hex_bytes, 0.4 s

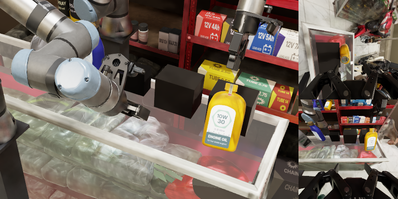R -32 665 814, 29 74 60, 90 0 -44, 87. L 270 662 1017, -25 83 -50, -37 -55 -75, 88. Camera 894, 2 61 79, 100 -3 0

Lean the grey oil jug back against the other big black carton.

8008008008008008000057EE80980D8017FF810015
